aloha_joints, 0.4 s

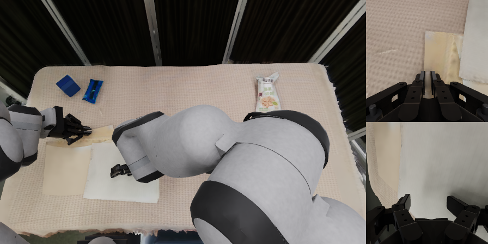R joints 18 31 31 -133 100 155 -112, 286 201 31, -17 70 -69, 16 -67 -72, 60. L joints 7 29 19 -129 -63 127 108, 465 366 22, 16 -58 -80, -97 -25 -1, 9. Camera 162 -36 873, 37 0 -93, -1 -100 0
[0.131, 0.505, 0.323, -2.259, -1.105, 2.220, 1.891, 0.10, 0.323, 0.534, 0.534, -2.322, 1.752, 2.708, -1.954, 0.70]

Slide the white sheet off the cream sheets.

[0.129, 0.509, 0.322, -2.256, -1.098, 2.215, 1.892, 0.00, 0.313, 0.503, 0.526, -2.355, 1.747, 2.692, -1.955, 0.71]
